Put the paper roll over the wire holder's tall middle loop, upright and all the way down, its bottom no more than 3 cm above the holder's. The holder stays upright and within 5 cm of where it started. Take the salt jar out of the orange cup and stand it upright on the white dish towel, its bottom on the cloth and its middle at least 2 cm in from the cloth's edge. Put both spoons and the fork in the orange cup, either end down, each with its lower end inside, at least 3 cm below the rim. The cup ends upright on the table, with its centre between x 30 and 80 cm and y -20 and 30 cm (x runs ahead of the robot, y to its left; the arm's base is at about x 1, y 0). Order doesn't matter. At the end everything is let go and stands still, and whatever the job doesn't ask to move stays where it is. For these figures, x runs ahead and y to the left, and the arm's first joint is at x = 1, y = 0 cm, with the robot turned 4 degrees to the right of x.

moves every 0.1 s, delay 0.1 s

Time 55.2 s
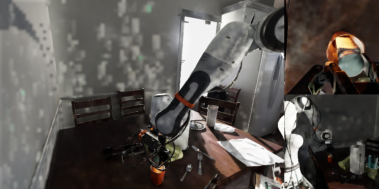C513 R522625400500600502438499578044e595483347

R511432505498500501490
R522445514
R526465517
R534484521497499500490
R538497523497498500490
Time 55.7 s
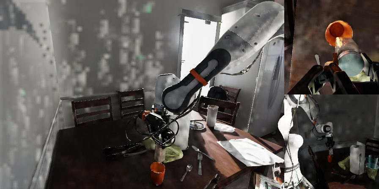C513 R528606406498600501438498579044e610477346

R539503525497497500490
R540504526497497501490
R539503526498497502490
R536502525498497502490
R536502525498497503490
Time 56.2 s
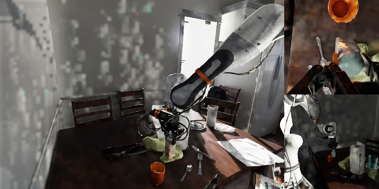C513 R542608416499600499437500578044e614476348

R536502525498497503490
R535502524498497503490
R536503523498498503490
R536503523498498504490
R535503522498498504490
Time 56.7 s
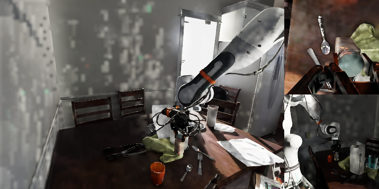C513 R559611426498600498435501576044e617476350

R536504522499498504490
R536505523499498503490
R536505522499499503490
R537506522499499503490
R538507523
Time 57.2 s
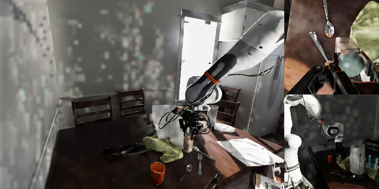C513 R573612433497600497435500576044e619476351

R538509524
R539510524
R540511524
R540512524
R541512524
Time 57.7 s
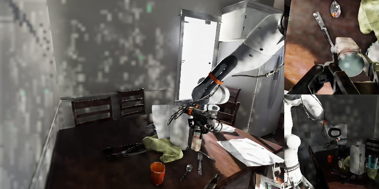C513 R588615440495600496435500576044e620477354

R542511525
R541510526
R542509527500498499490
R543508529
R542508529
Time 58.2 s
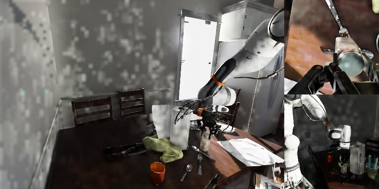C513 R604618445495600496434500575044e619478357

R544508530
R545507529501498499490
R544507529
R545506528501497499490
R546506529501497499490
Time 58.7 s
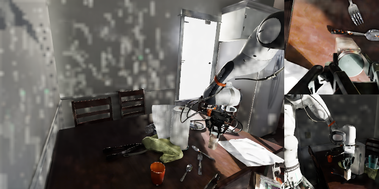C513 R622620452496600498433499574044e617480363

R545505528500497499490
R546505528500496499490
R546505528500496499490
R544505526499496499490
R543504525499496500490
